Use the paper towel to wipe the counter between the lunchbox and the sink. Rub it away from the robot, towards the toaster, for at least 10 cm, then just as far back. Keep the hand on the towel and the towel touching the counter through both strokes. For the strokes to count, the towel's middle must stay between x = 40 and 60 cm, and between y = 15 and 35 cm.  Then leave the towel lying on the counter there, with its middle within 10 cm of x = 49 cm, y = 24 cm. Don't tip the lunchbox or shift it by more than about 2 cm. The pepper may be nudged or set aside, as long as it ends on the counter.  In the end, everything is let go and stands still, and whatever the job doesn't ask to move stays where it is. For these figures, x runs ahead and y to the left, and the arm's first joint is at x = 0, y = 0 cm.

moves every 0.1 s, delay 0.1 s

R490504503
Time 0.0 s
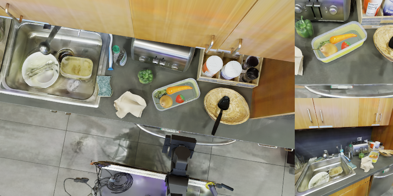C583 R529811246510569572599502484074

R480509506
R461518512501500500500
R450529516501502500500
R442538519500504499500
R441539522501506499500
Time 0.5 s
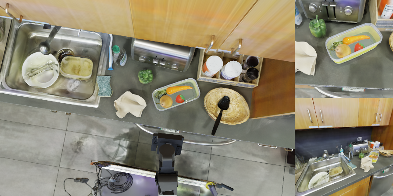C583 R514814249506567574599502490074

R442540527502508499500
R443543529502509499500
R444543528502509498500
R443542527502508498500
R450537524503508499500
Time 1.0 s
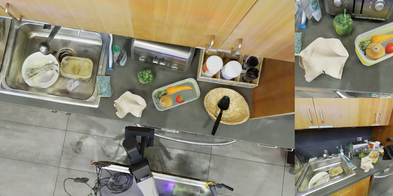C583 R485828258507566575600500491074

R455530523503507499500
R467518521505507500500
R474510519505506501500
R487506512504505500500
R495506508502504500500
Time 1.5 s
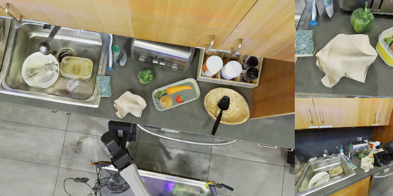C583 R469837263510565576599498488074

R500507504500503499500
R501508503499503499500
R500508502
R500509502
R501509501
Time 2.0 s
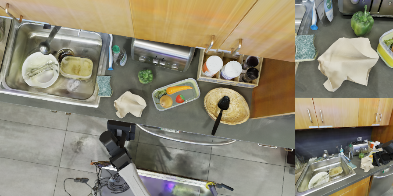C583 R468837265512562577599500485074

R501507500
R501503499
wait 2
R501501506
R502501514
R504501531
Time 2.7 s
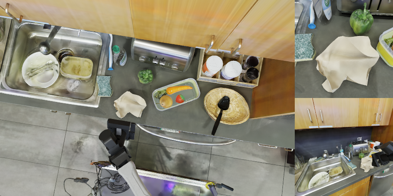C583 R468838266513563577599499484074

R506502544
R509508554
R509513556499497499500
R505526544499495499500
R501536534499495500500
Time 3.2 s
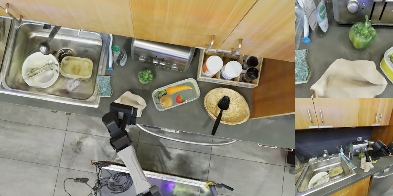C583 R470840283516563576598499480074

R498539519499495500500
R496539513500495501500
R497534507500496501500
R499532504500496501500
R499527503500497501500
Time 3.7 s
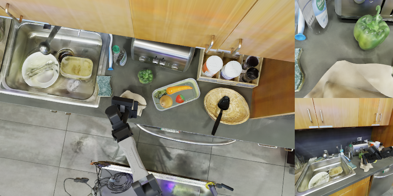C583 R470854291515563576598498482074

R500523501
R501518501
R502518499498497500500
R502517498497497500500
R503517497496498499500
